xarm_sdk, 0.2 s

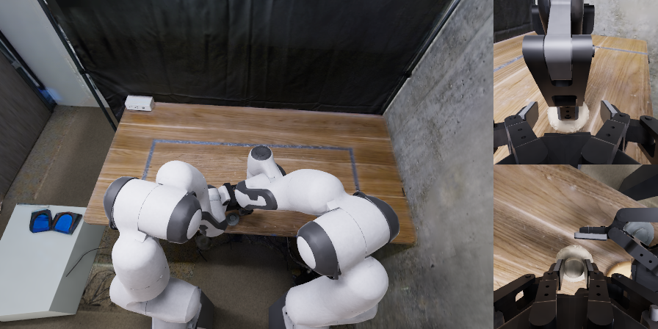R 429 -38 112, 0 0 -100, -42 91 0, 25. L 423 -27 98, 39 -83 -41, -91 -42 0, 73. Camera -87 7 1215, 52 0 -86, 4 -100 2
right.set_servo_cartesian([429.1, -37.7, 111.9, 179.9, -0.1, -155.0])
right.set_gripper_position(253)
left.set_servo_cartesian([422.6, -26.7, 98.4, 179.8, -66.1, -64.8])
left.set_gripper_position(728)

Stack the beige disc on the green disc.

right.set_servo_cartesian([429.2, -37.6, 111.9, 179.8, -0.1, -155.0])
right.set_gripper_position(0)
left.set_servo_cartesian([427.3, -32.1, 90.6, 180.0, -65.8, -65.2])
left.set_gripper_position(687)
